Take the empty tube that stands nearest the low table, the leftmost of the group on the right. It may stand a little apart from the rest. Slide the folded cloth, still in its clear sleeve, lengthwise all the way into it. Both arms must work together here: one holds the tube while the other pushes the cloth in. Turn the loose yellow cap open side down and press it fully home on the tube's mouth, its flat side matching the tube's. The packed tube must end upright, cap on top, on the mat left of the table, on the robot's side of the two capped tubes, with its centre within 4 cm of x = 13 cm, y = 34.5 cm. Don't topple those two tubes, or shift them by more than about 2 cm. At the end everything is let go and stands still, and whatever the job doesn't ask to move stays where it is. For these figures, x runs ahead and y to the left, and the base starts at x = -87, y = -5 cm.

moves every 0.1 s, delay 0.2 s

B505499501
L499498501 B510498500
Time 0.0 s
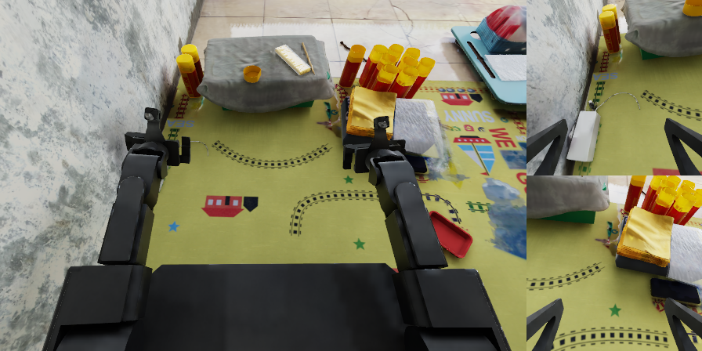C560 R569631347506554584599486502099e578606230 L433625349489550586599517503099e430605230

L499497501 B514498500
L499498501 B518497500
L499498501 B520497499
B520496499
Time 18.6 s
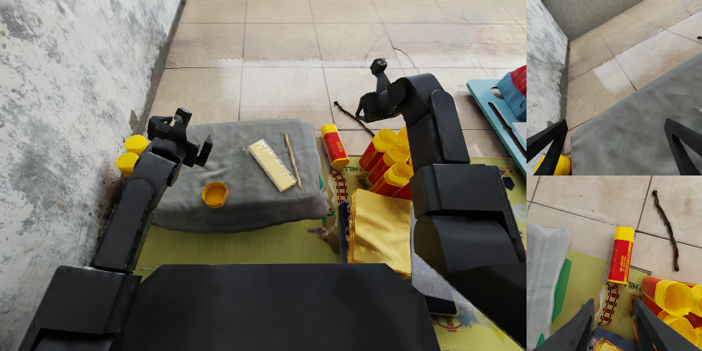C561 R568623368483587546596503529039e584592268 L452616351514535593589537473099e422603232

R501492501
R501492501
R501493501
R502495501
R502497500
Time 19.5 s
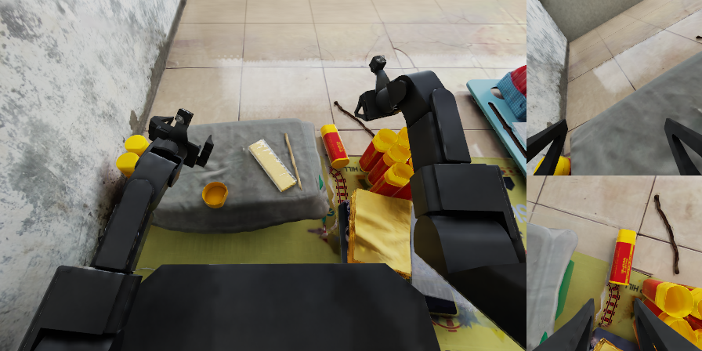C561 R567621368483586547595503530039e583592269 L452616351515535592589537472099e421603232

B500504505
B500509509
B499513514
B499517515
B499519516
B498519516
B498519516
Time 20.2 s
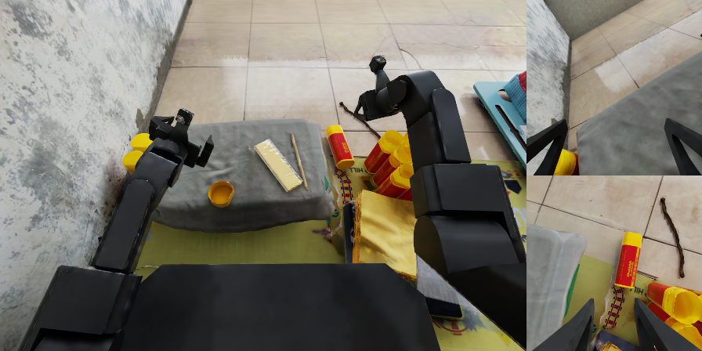C561 R567622369482586547595503530039e585593269 L453617351514535593589537473099e422604232

B498519516
B497519516
B497519516
B497519516
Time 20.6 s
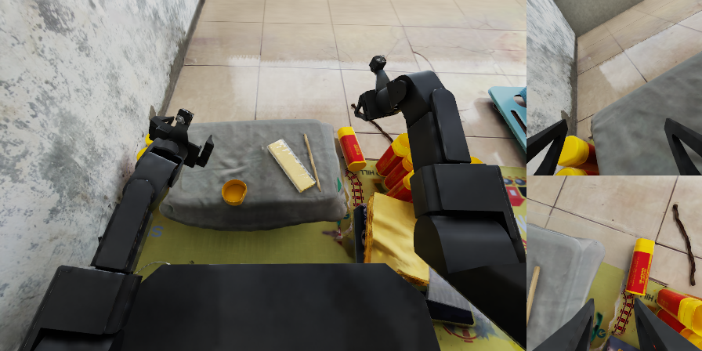C561 R569616369482586547595503530039e586586268 L454611350514535593589537472099e424598231

B497519516
B497519516
B503513517
B508507517
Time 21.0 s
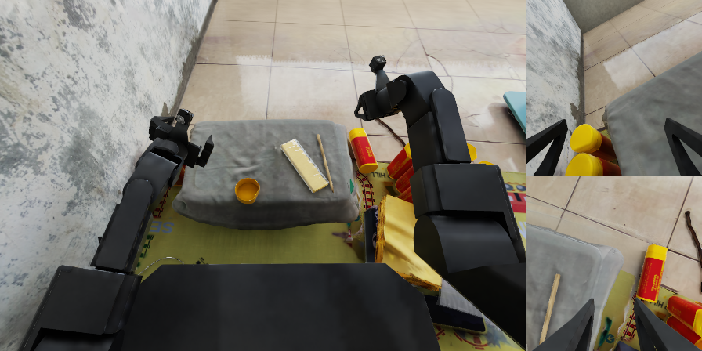C560 R568623371482586547595503530039e586594271 L454618353514535593589537473099e423605234

B513502518
B517497518
B520495518
B520494518
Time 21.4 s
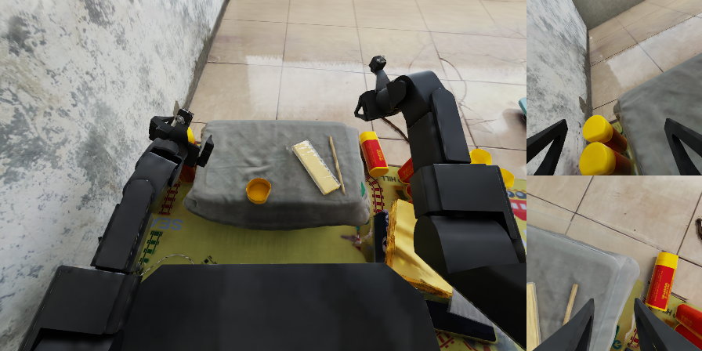C561 R566623371482586547595503531039e584594271 L451618352514535593589537473099e421605233

B520494518
B519494518
B519494518
B519494518
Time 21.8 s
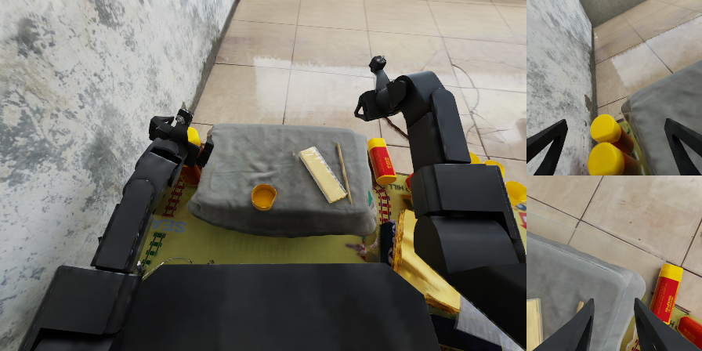C561 R566622372482586547595503531039e585593272 L452617353514535593589537473099e422604235

B519494518
B519494519
B519494519
B519494519
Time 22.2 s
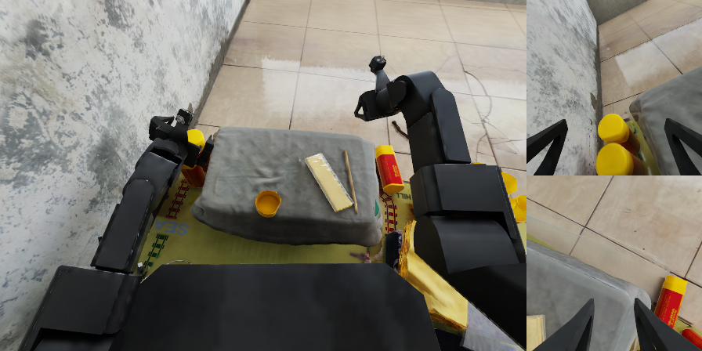C560 R567624369482586547595503530039e584595268 L452619351514535592589537472099e422606232

B519494518
B514495513
B509496507
B505497503
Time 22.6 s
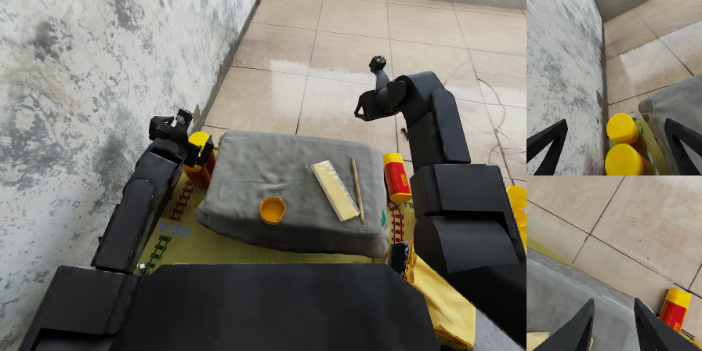C560 R567620370482586547595503530039e585591269 L453616352514535593589537472099e422602233

hold
hold
hold
hold
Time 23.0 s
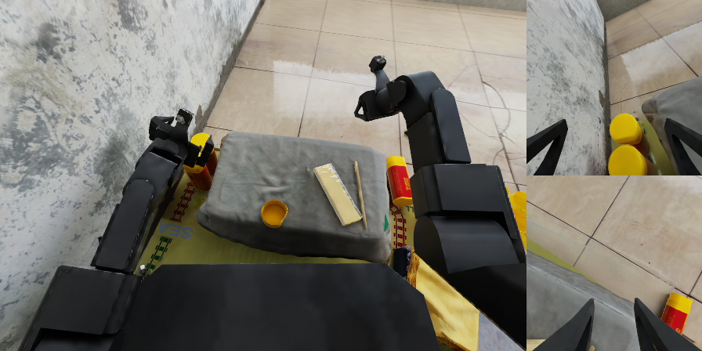C560 R570623371482586547595503530039e587594269 L455618353514535593589537472099e424605234

R506501497500501500500
R511502493500503499500
R523505486501505498510
R533508481502507496510
R532506483501506496506
R530504483502506496511
R531502484503507496511
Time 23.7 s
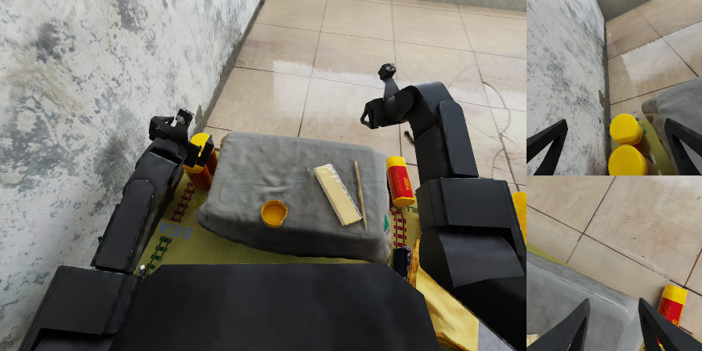C560 R579626364488586550597500523050e590596262 L455618353514535592589537472099e424605234

R537506479502507496506
R529505484501505497500
R529503485502506496511
R530502485503507496511
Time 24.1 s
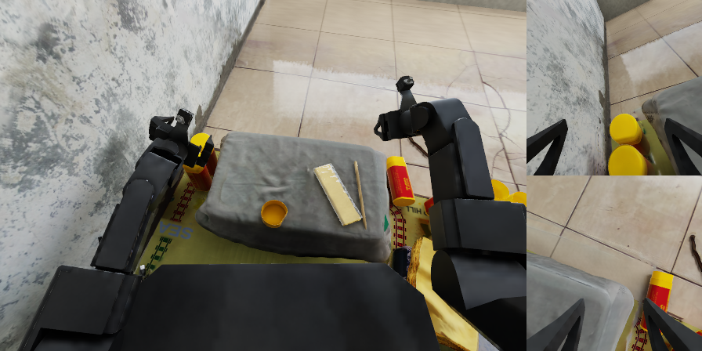C560 R588628358494585552599497516057e593598255 L455618353514535592589537472099e424605234

R537506478502507495507
R530506483501505496500
R528504484501506496511
R530502484502507496511
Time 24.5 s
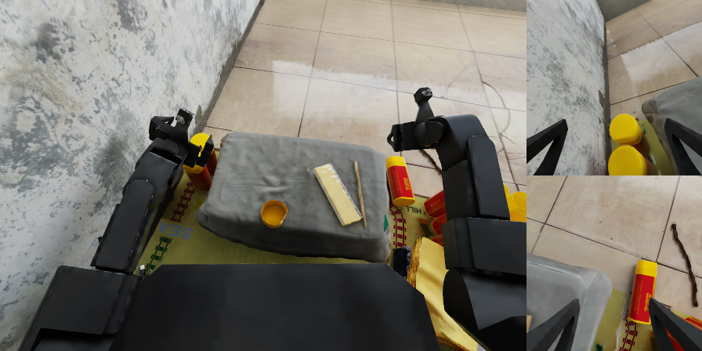C560 R599631352503583555599492507070e596599246 L455618353514535592589537472099e424605234

R536505478502507496506
R530505483501505496500
R527508484501505496509
R528510485502506496509
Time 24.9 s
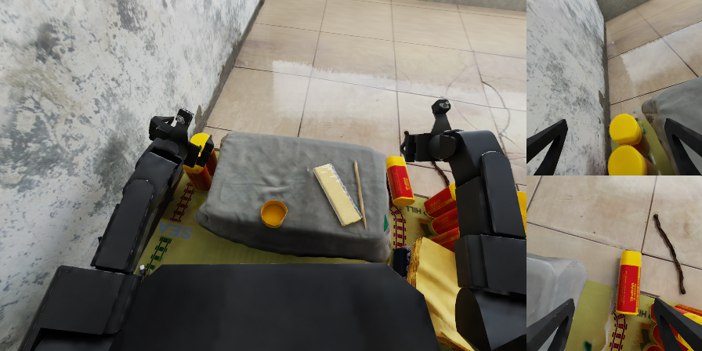C560 R608633346509582557599489499077e598600240 L455618353514535592589537472099e424605234

R529514481500506497505
R524523483499505497500
R519531488500504498500
R512529489498502499500
